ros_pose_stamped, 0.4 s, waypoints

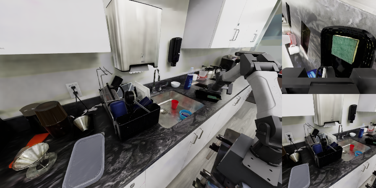R 402 -497 238, 34 -63 -70, -34 61 -72, 33. Camera 84 463 620, 75 -47 -47, -53 -84 -1
pose: {position: {x: 0.4016, y: -0.4973, z: 0.2377}, orientation: {x: -0.229, y: 0.892, z: -0.378, w: 0.092}}
gripper: {position: 0.0330}

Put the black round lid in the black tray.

pose: {position: {x: 0.4032, y: -0.4999, z: 0.2050}, orientation: {x: -0.223, y: 0.894, z: -0.377, w: 0.094}}
gripper: {position: 0.0000}
